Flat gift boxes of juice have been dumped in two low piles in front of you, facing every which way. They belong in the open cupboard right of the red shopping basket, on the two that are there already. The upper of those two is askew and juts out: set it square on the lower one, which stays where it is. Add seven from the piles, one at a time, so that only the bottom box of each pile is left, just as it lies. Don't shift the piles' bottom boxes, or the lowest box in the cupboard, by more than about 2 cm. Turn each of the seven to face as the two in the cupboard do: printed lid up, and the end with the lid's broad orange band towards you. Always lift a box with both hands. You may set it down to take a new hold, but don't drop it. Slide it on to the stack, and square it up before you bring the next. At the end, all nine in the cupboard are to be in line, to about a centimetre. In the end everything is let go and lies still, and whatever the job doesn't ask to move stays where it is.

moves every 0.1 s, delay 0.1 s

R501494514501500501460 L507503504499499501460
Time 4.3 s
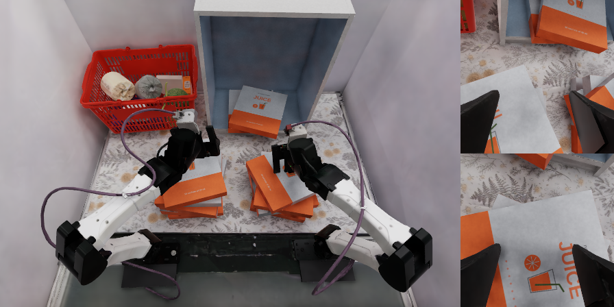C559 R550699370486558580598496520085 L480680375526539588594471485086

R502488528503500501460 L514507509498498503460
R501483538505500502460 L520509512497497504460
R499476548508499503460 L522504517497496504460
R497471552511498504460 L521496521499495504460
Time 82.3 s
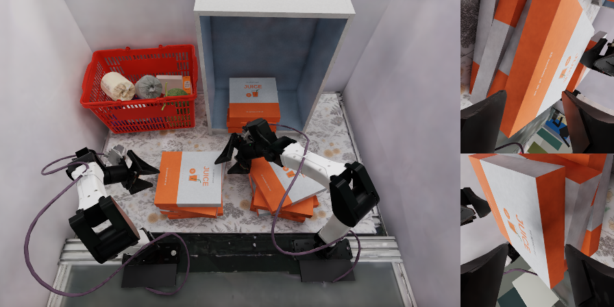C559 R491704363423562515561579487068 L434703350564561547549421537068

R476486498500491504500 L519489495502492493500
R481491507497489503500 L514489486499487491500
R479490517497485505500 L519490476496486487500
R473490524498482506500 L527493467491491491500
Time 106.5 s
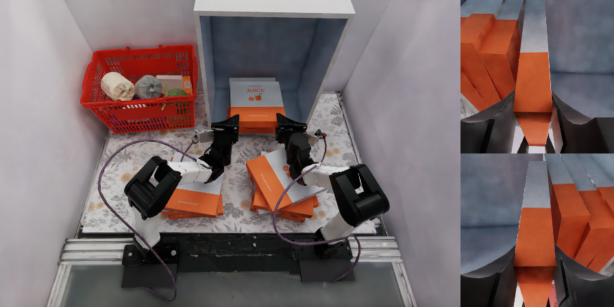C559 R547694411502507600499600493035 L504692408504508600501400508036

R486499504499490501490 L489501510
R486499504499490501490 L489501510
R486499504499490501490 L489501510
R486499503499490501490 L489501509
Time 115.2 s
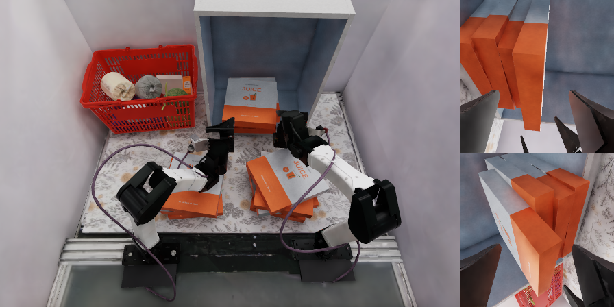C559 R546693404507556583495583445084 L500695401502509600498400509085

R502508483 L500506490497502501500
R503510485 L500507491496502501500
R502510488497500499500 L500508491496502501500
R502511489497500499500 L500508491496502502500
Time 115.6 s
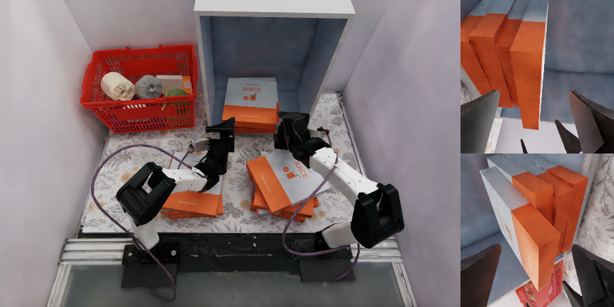C559 R546693402507555583494583445084 L500694400503509600498400509085

R502510489497500499500 L500507492497502501500
R502509490 L500507493497501501500
R502508491 L500506495
R501505495 L500505498
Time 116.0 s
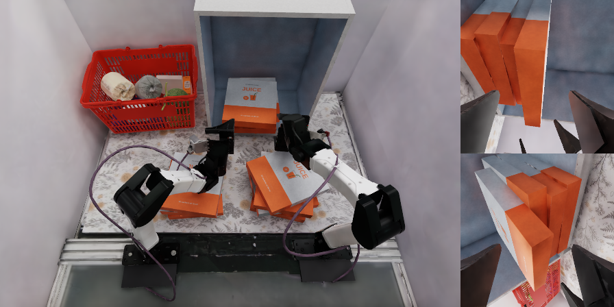C559 R546694400507557582495582443084 L500695399503511599498401511085

R501502497 L500503499
R500501499
hold
hold
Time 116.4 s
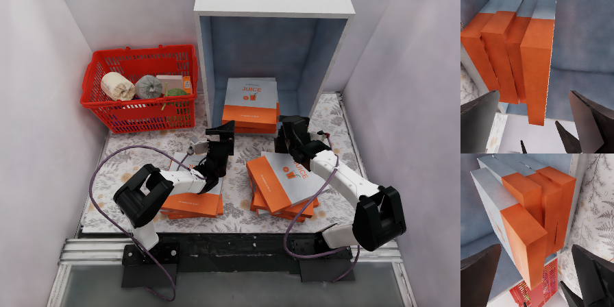C559 R546695399507558581495582443084 L500696398503513599499401513085

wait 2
R496494502501494495460 L495499501501504507460
R491488504501488491460 L489499502501508514460
R489491504499483486460 L484497503502510521460
R488492504498480482460 L481493505503511524460
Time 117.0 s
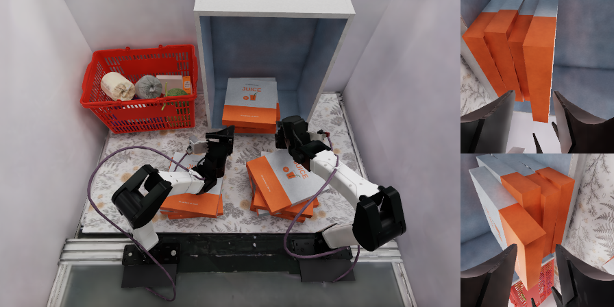C559 R546695399507558581503581442042 L498696398507513599507401513042

R488494504498479480460 L483492504503512527460
R488499503497478479475 L486495503503513529475
R489503502496478478500 L488487506505513529500
R488501501496477478500 L490480509507513528500
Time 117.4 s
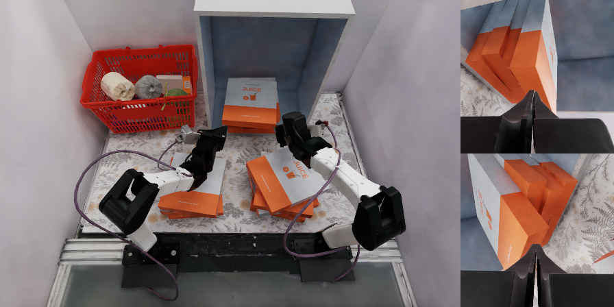C559 R544694398503559581527578443000 L492692399514511598528404507000

R488499501497477478500 L490480511507513529500
R488498501498477478500 L492478512508514528500
R488499501498476478500 L492476513509514528500
R487500501498476478500 L492478513509514529500
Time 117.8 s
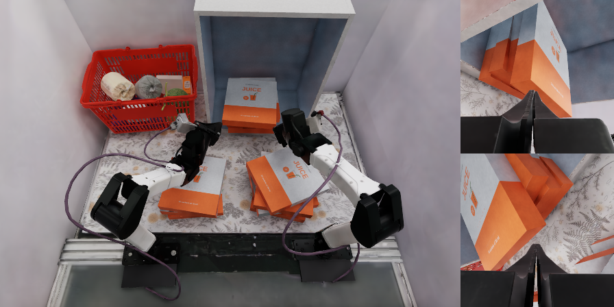C559 R543694397500560580551568448000 L488688402522512597551414499000

R487499501498476478500 L493483514508514529500
R487498501499476478500 L495486516508514529500
R487498501499476479500 L496490518508514529500
R488498501499476479500 L497494521509514528500
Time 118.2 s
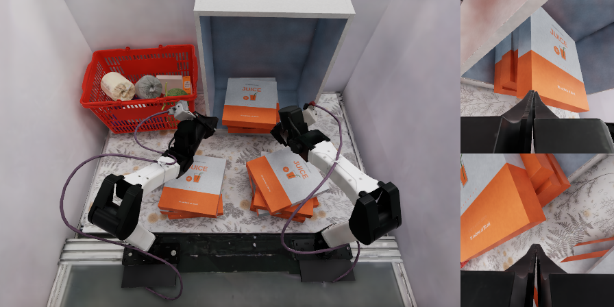C559 R541694396497562579573555459000 L485685405531513594569429487000

R488498501499476479500 L498499523509514528500
R488498502500476479500 L500505525509514528500
R488498501500476479500 L503507525511514528500
R488498502500476479500 L505503524514513526500
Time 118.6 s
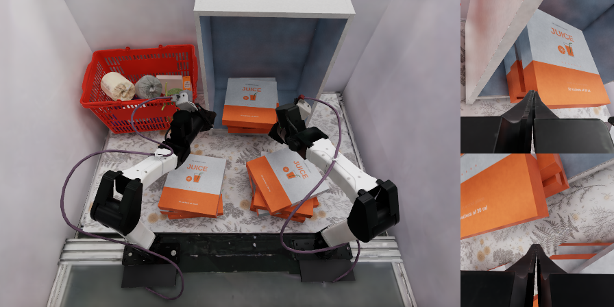C559 R540694395495563577587541472000 L484685410538514591580446475000

R488497502500476480500 L507502523516513525500
R488497503500476480500 L507501522518513525500
R488497502501475480500 L508501522519513524500
R488497502501475480500 L507501522520513524500
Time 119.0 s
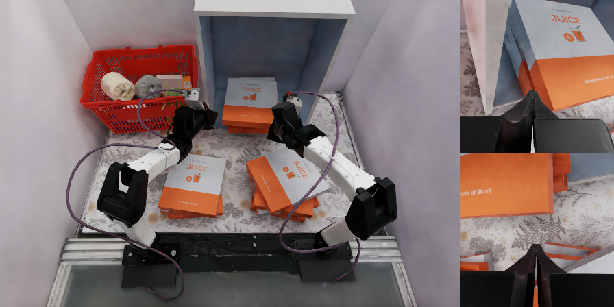C559 R538694394492565576597521492000 L486690413547517587586471459000

R490498502501479484500 L506501517517510519500
R492498502501484487500 L504501513514508515500
R494498503500489491500 L503499510511505511500
R495498503500491493500 L503499509509504508500
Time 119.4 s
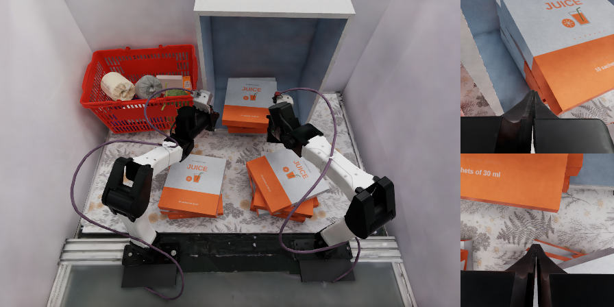C559 R537695393490566574599507507000 L488693415552517584585489449000

R495497504501493495500 L503502508507503507500
R495497504501493495500 L504505507505503506500
R495497504501494496500 L504507506505503506500
R496497504501494496500 L503508506504503505500
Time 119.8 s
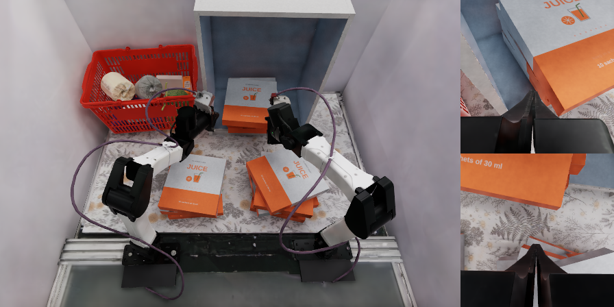C559 R537695392490567573599503511000 L488694415552517583585494448000

R496497505501496497500 L504507506503503504500
R495496505501497498500 L504506506503502503500
R495496505501497499500 L503506506502502502500
R495496506 L503505506502502502500
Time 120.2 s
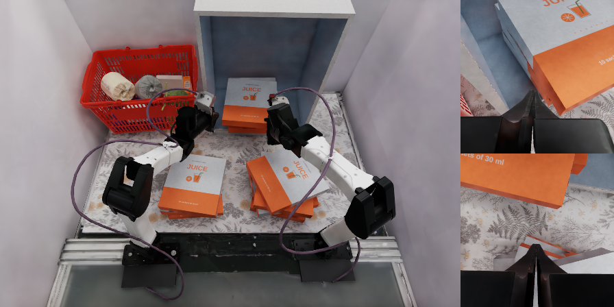C559 R537695391490568573599500513000 L488694415553518583585497447000

R496496506 L503505506502502502500
R496496506 L503503506
R496496505 L502497505503501500500
R497498504 L501491504504500499500
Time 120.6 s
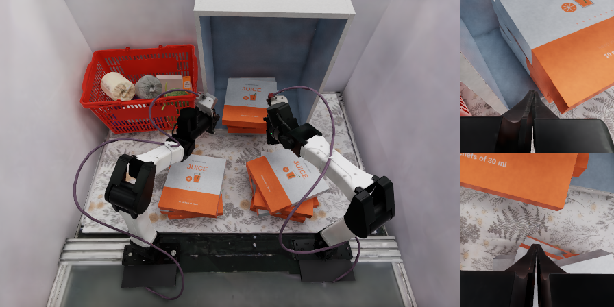C559 R537695392490567573599499515000 L488698416554520582584498445000

R497499502 L501489503504500499500
R498500501 L500491502
L500494502
L500496501
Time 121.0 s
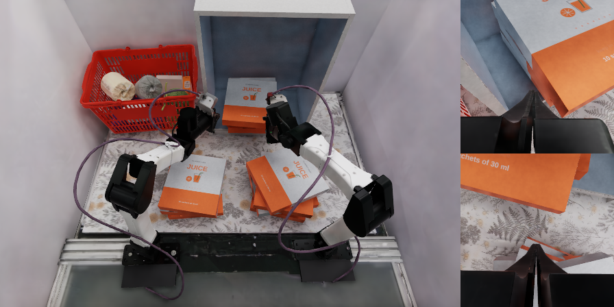C559 R537695393489567573599499516000 L488696416554517582584499445000

L500497501
hold
hold
hold
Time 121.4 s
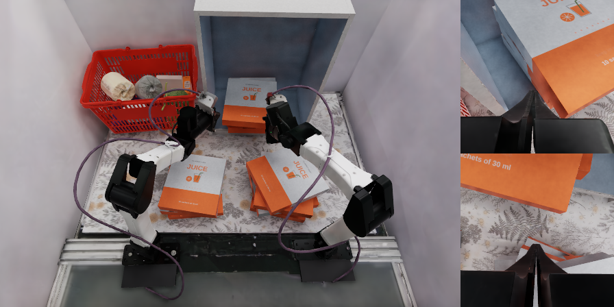C559 R536695392489567573599499516000 L489695417554516582584500445000

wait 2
L503502499498498499500
L506503499497496499500
L509504494497494498500
L510506491496493498500
L507509490496492498500
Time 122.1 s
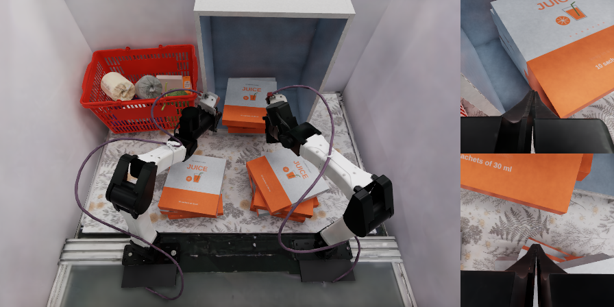C559 R536694393488567573599499516000 L492695416553516583585500447000

L504508492496493498500
L506507491497495499500
L509506490497497499500
L511505490
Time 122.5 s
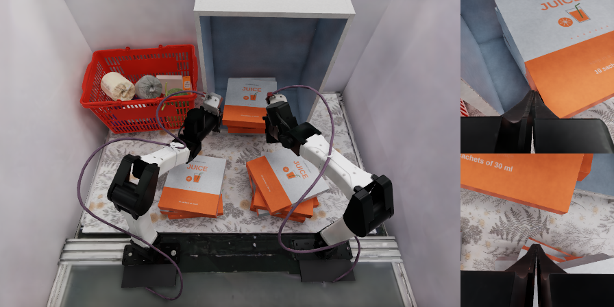C559 R536694393488567573599499516000 L492695416546516587588500453000

L514504489498500499500
L514503489
L514503489498502499500
L511503490498503499500
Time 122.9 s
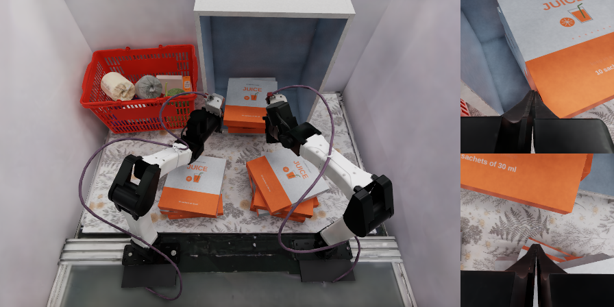C559 R536694393488567573599499516000 L493695415544516588589501455000

L509503492498502499500
L509504492498503499500
L509503492498503498500
L508503492498503498500
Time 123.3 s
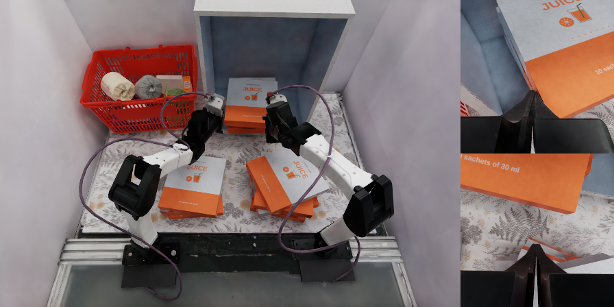C559 R536694393488567573599499516000 L494695415544516588589501455000

L507503493498503499500
L505504494498502499500
L502504495
L501504496
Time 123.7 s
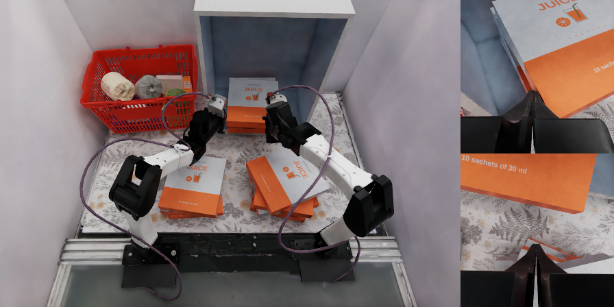C559 R536694393488567573599499516000 L496695414546516587589500454000

L500504497
L499504497
L499503498
L499503499
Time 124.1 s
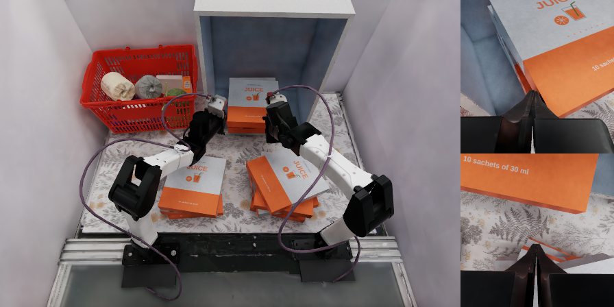C559 R536694393488567573599499516000 L496695413547517587588499453000

hold
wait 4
L492487502500501501500
L486474503501502502500
L483466504501503502500
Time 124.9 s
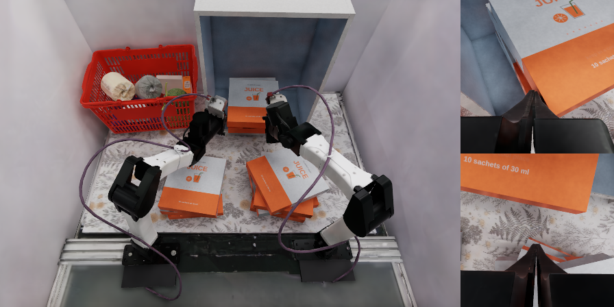C559 R536694393488567573599499516000 L496696412548519586587498451000

L480457505503502502500
L476452507506500502500
L478469493504498502500
L482485480501496503500
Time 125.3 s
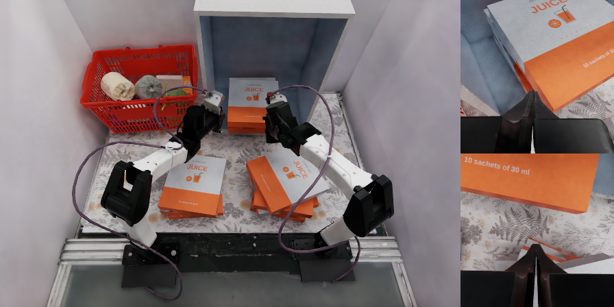C559 R536694393488567573599499516000 L493687410552520583585498447000

L486496480500496503500
L487502474498494503500
R501500500 L490500471498493502500
L488498476499493501500
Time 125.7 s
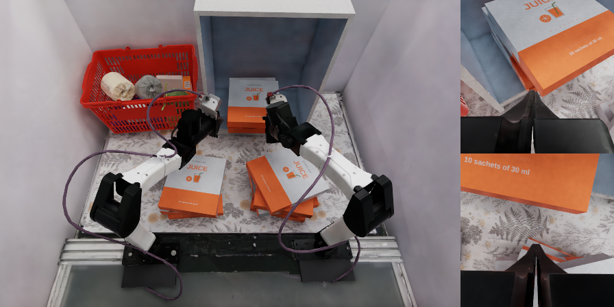C559 R536694393488567573599499516000 L492686401554522582584498445000

R506501500500501500500 L493493491497489502500
R510502500 L497493507494486504500
R512502499501501501500 L501503511488482507500
R512501498 L504506511484480509500
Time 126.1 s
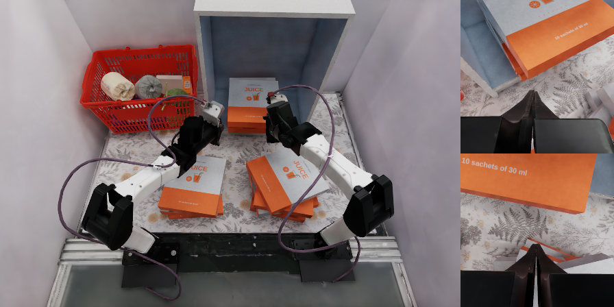C559 R537694393489567574599500515000 L494685394551526582585498447000

R509500497502499502500 L501515509481478510500
R507495498503498502500 L498521507478477512500
R507493498503498502500 L496524505477476512500
R507494498503498501500 L495524504476476512500
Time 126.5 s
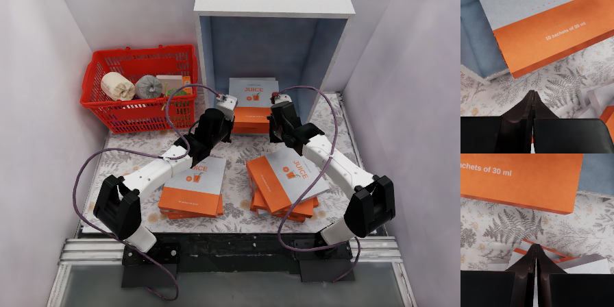C559 R540695394490566574599501513000 L502687394538546580591497459000

R507496498502498501500 L493523503478477511500
R507499497 L492523502479478510500
R505501503 L488520509485482508500
R503503507 L486516515491487505500
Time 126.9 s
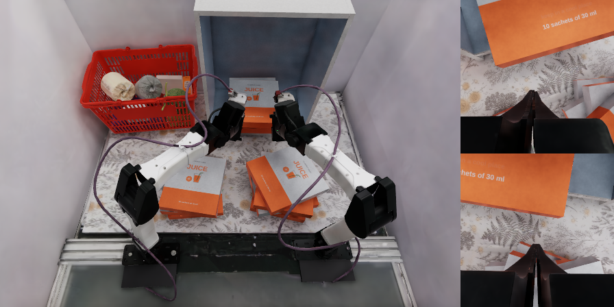C559 R542695396490566575599501513000 L506692393524564573596496472000

R500503509 L484511520497490504500
R498506510 L486506522500492502500
R497507509 L488501524502493501500
R497507508499497499500 L489501524503493501500
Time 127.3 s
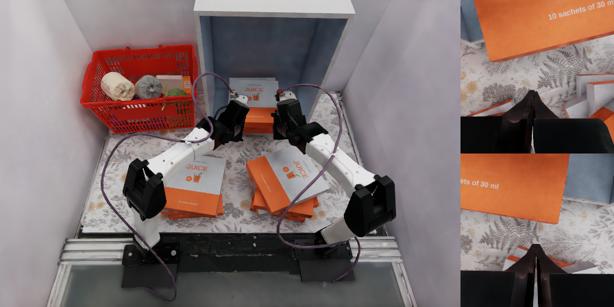C559 R543696398490565575599501513000 L505696394520569570597497475000

R497505507500497499500 L490502523503493501500
R496503507500497499500 L491504523504493501500
R495503507500497499500 L491504524504493501500
R496500506500497500500 L491502524505493501500
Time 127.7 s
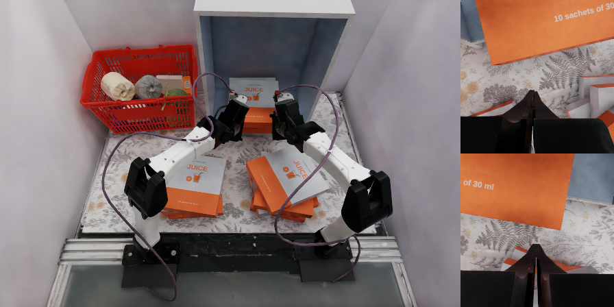C559 R543699399490567573599500514000 L505697395519569569597497476000

R496498505 L491501523504493501500
R497495504 L491499522504493501500
R497494504 L490498521504493501500
R497494503 L490497521505493501500
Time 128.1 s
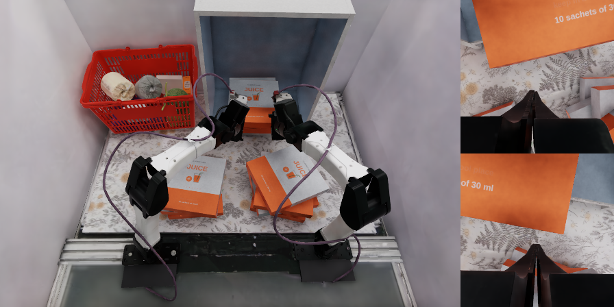C559 R542700400490568573599500514000 L505699395519570569597498476000

R498495503 L490495521505493500500
R498496503 L491495519505494500500
R499498502 L494495513504495500500
L498496506503497500500
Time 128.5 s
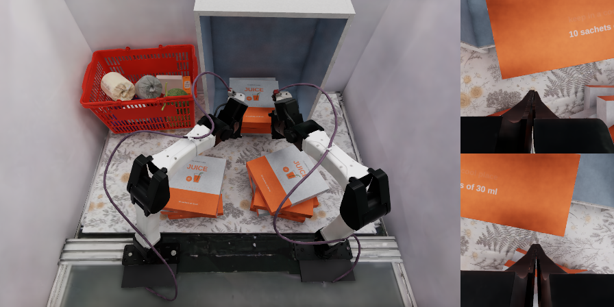C559 R542699400488567573599500516000 L503699399515568571598499480000

L501497502
hold
L502500498
L502501498
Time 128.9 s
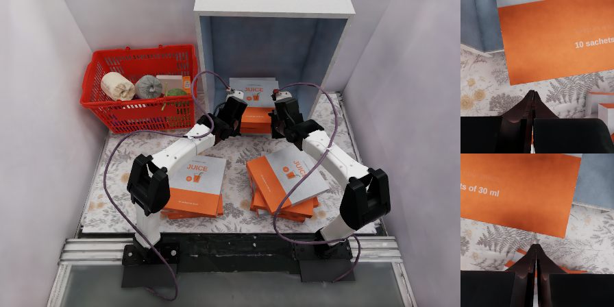C559 R542699400488567573599500516000 L502697401514566574599499483000

L502501498
L501502498
L501501499
L500501499
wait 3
R501501507 L500504503498501501500
R502502515 L499508508497501502500
R503503520499500499500 L499508514496501503500
R502503521498499499500 L496508517495501503500
R501502519498499498500 L493506520495501503500
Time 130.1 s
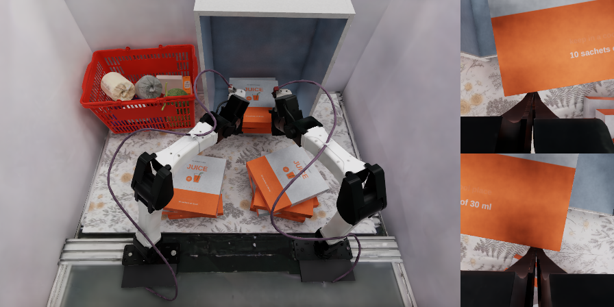C559 R543700406489568573599500515000 L504698405514567573599499483000

R501503516497499498500 L492504521497501503500
R502503510497499498500 L491505516497502503500
R501501508498499499500 L493503513499502503500
R501500507 L494502511499502502500
